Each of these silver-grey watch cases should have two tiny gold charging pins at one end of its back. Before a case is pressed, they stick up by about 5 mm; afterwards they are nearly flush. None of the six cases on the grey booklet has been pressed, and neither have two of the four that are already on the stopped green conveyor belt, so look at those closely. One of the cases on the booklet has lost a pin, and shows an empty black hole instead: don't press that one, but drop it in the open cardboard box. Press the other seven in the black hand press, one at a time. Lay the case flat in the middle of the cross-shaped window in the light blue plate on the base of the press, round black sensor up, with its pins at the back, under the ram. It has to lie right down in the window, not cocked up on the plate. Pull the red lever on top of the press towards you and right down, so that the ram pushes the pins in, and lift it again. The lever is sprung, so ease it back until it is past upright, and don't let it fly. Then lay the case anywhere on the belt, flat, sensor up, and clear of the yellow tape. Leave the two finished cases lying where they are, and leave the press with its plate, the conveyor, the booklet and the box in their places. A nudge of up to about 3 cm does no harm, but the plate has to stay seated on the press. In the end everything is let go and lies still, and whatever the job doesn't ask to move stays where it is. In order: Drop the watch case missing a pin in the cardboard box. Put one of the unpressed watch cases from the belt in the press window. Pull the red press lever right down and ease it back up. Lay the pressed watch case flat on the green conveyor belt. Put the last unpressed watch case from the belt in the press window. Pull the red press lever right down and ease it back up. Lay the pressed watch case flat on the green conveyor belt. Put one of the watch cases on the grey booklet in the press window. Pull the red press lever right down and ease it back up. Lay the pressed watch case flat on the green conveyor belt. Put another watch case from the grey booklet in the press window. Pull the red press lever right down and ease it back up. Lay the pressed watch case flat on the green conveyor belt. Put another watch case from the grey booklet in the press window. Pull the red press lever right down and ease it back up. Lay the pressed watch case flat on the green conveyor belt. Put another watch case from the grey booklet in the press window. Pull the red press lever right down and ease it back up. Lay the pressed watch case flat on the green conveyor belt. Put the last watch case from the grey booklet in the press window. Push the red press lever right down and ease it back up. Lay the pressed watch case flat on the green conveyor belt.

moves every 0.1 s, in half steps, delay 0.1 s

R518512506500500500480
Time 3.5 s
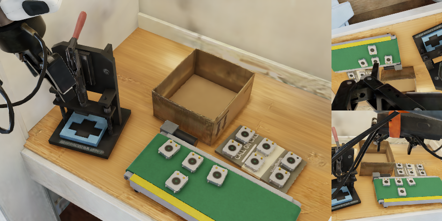C547 R454622375517598511429505570087e390554259

R537524511500498500480
R576550523503498500483
R611570532504496498493
R641588540502494497500
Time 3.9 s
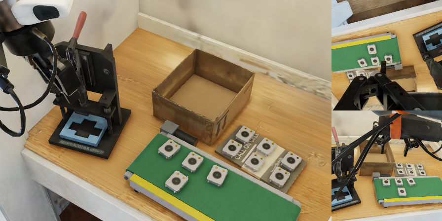C547 R458626376517598512429504570067e393553262

R656598544502494497500
R662602549501492496500
R661598553501492496500
R663592557501492496500
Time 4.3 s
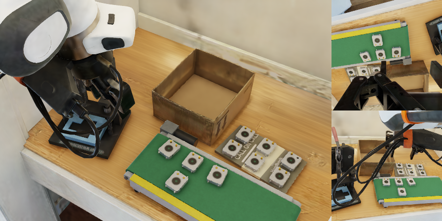C547 R478641381517597515428502569067e403552274

R665590561504492495500
R669590562504492495500
R669592562504492495500
R668592563502492497500
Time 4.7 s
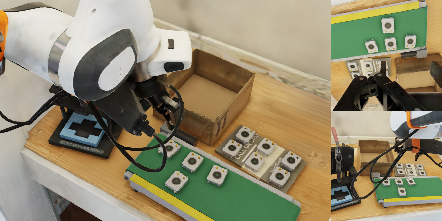C547 R500656387518597517426502567067e418554289

R667592565504492498500
R666594569506492499500
R668594571507492498500
R669594572507492498500
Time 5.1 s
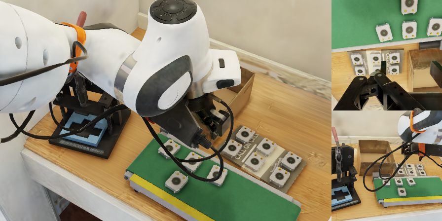C547 R522670393518597518424502565067e434563303

R672596572507492498500
R665590571508494499500
R659586569508494499500
R637574565508494499500
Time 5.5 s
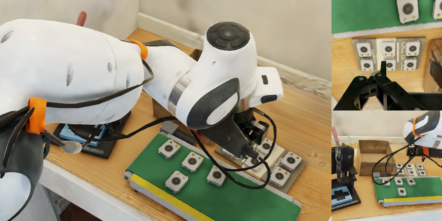C547 R544685400519596520423502564067e450578313

R618562560507494500500
R588542550506494502500
R567526541506494502500
R544508531506496502500
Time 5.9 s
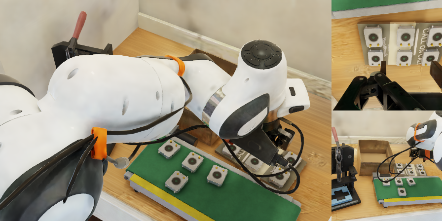C547 R559696405520595522422502563067e460593319

R527498524505496504500
R515492517
R510490513
R507490510
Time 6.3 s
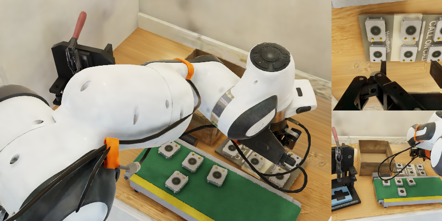C547 R562697408520595523422502563067e463598320

R507492508
R505494506
R505498504
hold
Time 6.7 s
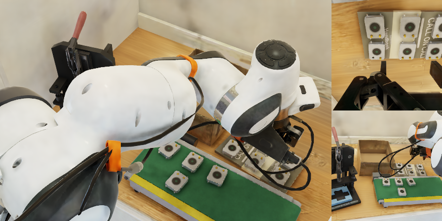C547 R563696408519595524421500562067e463599320

hold
hold
hold
hold
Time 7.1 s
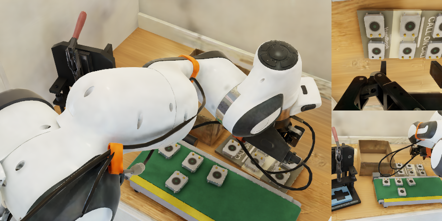C547 R563696409518595525421499561067e464601320

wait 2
R518512496502502497500
R536528495505504494500
R570554494511508489500
R599578495518510483500
R597592499519510482500
R583598503518508483500
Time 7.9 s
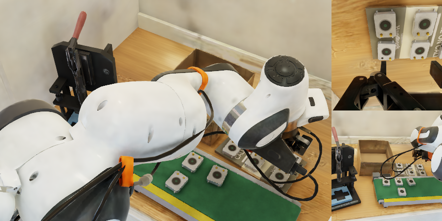C547 R571703407522594527423499564067e467607320

R554586511513504487500
R534568518510502490500
R521546521506500492500
R517530521505500494500
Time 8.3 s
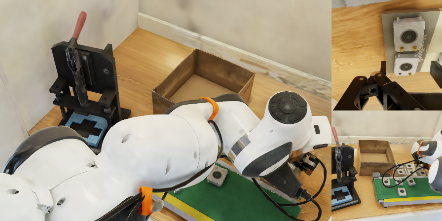C547 R578717405526592531425499566067e471619320

R515514517505500494500
R512504514505500494500
R510500513505500494500
R509498512504500495500
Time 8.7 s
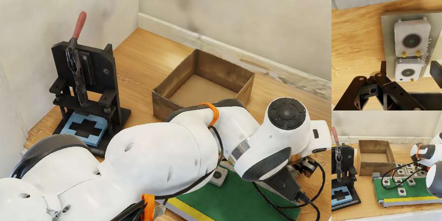C547 R579720406526591531425499566067e471624321

R507498510504500495500
R507498508504500495500
R505500506
R504502505
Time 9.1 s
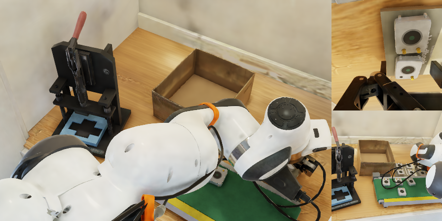C547 R580720407528590532425499566067e471624321

hold
hold
hold
hold
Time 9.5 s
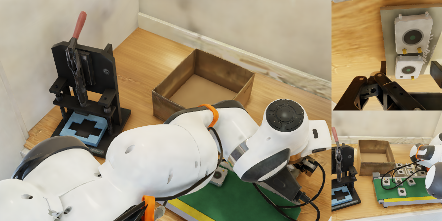C547 R580720407529590533425499566067e471625321

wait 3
R497498500498498499460
R496498499498498499460
R496498499498498499460
R496500499500498500465
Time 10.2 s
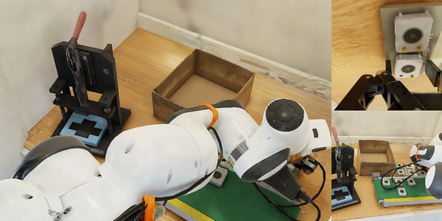C547 R580720408529590533425500566050e471625321

R497500498499498502475
R495500496499500502482
R496476495499500502482
R496454495499500502482
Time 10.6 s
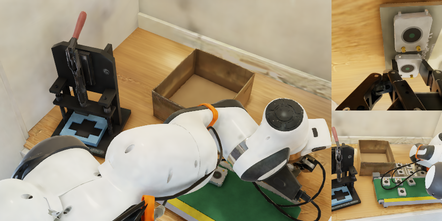C547 R580720408529590533424500565037e471624321

R486414505
R471382511
R434376530495498506490
R397382545493498510490
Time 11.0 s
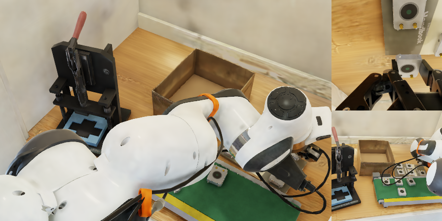C547 R580707412531588536423501564037e469618322

R365400561490500510490
R348418567489500511490
R340436567485500509490
R344446559484502508490
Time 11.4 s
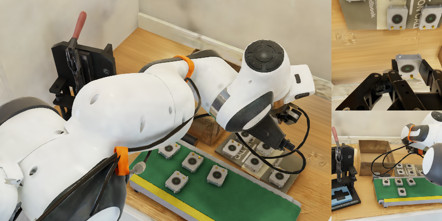C547 R564693427527589538421498561037e463607325

R349462553482502507490
R354472549482502504490
R371490540482502504490
R388506530483504502490
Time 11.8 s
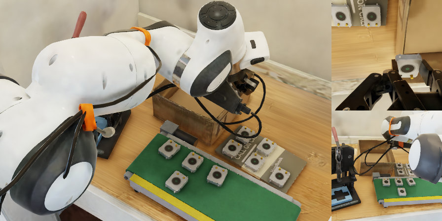C547 R540687443523590536419497559037e454600331

R420534512484504501490
R447558497486506499490
R476578482488506499490
R498592476490508497490
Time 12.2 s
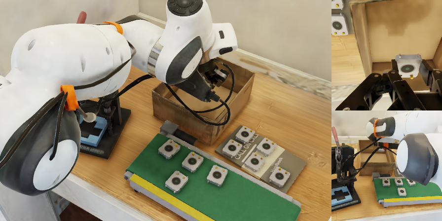C547 R525693450519592533418497557037e448600335

R513580477494506495490
R515564481495506494490
R514536485495506494490
R511514489496506495490
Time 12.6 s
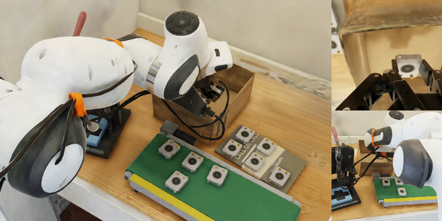C547 R524704448519593531419497558037e449604337

R513500490496506495490
R515494491498506493490
R515494491496506495490
R513496490496506495490
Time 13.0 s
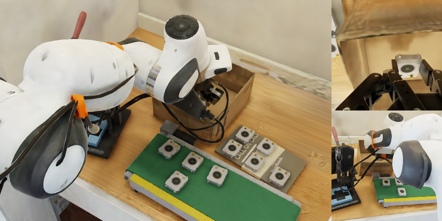C547 R525705448520593531419498558037e449605337

R510496490496504495490
R505496494
R501496496
R498496499
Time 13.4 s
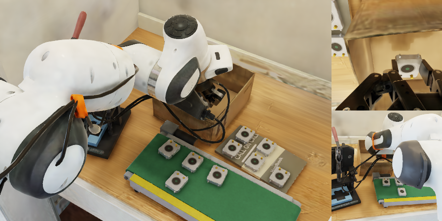C547 R526705447522593530420500560037e449605337

R498496499
hold
hold
hold
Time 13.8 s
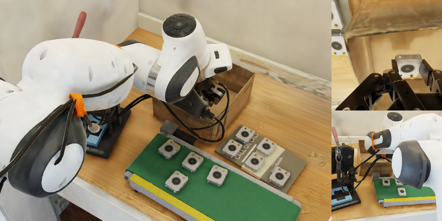C547 R526704448523593530420500560037e449604337

R498502496
R497502498
R497502498
R497502498
R497502498499500502530
R497502498499500502530
R497502498499500502530
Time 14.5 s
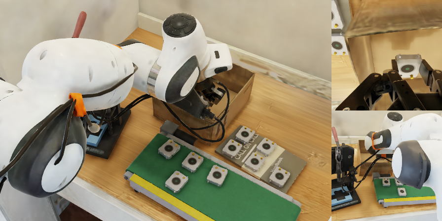C547 R526704448523593530420500560046e449604337

R497500498499500502521
R497478498499500502512
R497454498
R495424494
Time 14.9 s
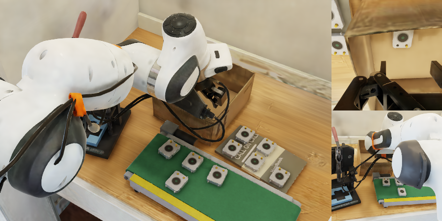C547 R526703448523593530420500560067e449604337

R490402487
R475412463
R459432441496502505500
R433466400494504505500
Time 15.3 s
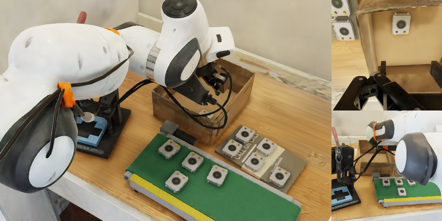C547 R526690447523592530420500560067e447596334

R411492369492506507500
R399518349494508505500
R391534336494510505500
R396548347495508504500
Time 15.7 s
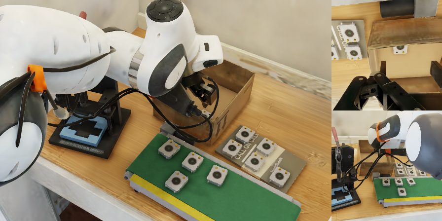C547 R516690431521594526422500562067e442582326

R403554360498508503500
R425558397
R448560427
R472554461
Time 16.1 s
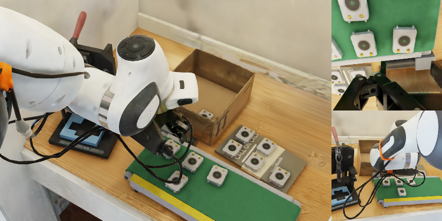C547 R503700411519596522424500565067e436573320

R490550487
R502540504
R509536515
R512526517
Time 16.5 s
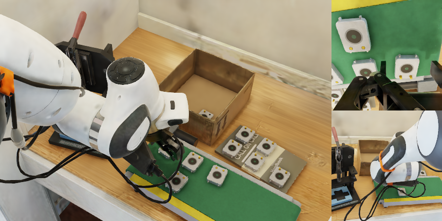C547 R499707406519596522424500566067e436573320

R514516518
R513508520
R514504521
R514502521
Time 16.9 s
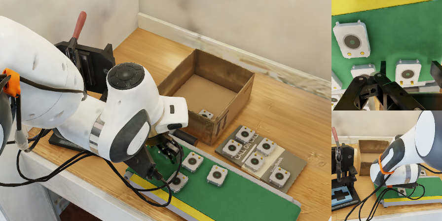C547 R498709406519596522424500566067e437574321

R514502521
R514504518
R511506516
R509504512
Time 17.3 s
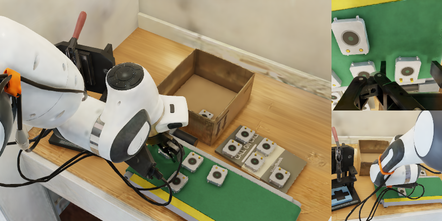C547 R499709407520595523425500566067e437574321

R507504508
R503500502
hold
hold
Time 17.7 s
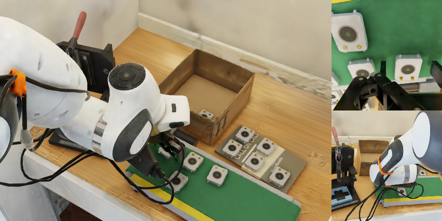C547 R500710408520595523425500566067e438576322

hold
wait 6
R497498498499500502460
R497500498499500502460
R497500498499500502460
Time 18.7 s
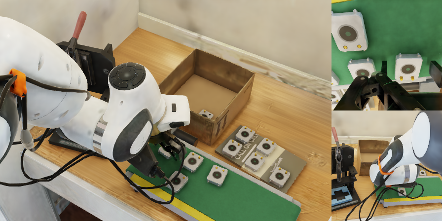C547 R500710409520595523425500566060e438576322

R497500498499500502465
R497500498499500502474
R497500498499500502482
R495478496499500502482
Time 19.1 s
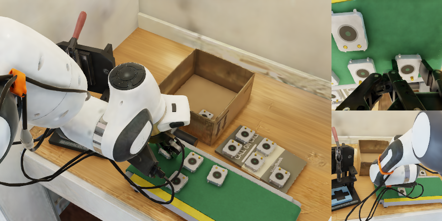C547 R500710409520595523425500566037e437575322

R492458497499500502482
R470446492499494502490
R447440490499490502490
R401454482499480502490
R362470472497472500490
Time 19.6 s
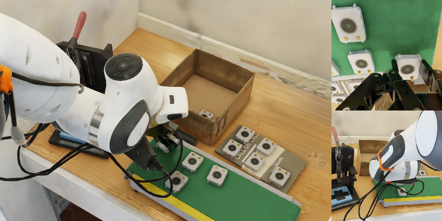C547 R498703409520595524423500564037e435572319

R330482465497464500490
R316486464500460500490
R315494482503460500490
R323500498504460498490
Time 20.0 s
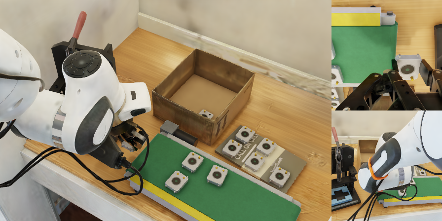C547 R470701407514596525413500549037e427565314

R349514533504464498490
R371528563504470498490
R404538583504478498490
R429546596504484498490
